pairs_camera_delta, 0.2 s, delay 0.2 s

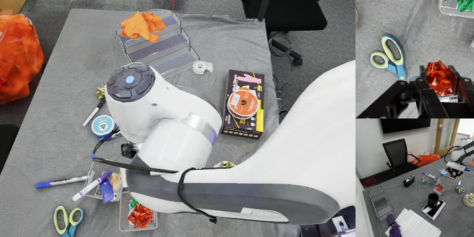R -66 100 620, -1 44 90, -98 17 -9, 34. Camera 742, 0 -46 -89

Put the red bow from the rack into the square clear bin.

position x=-29 y=+60 z=-39 rotation rx=-0.3 ry=+1.8 rz=+3.8 grip=-34
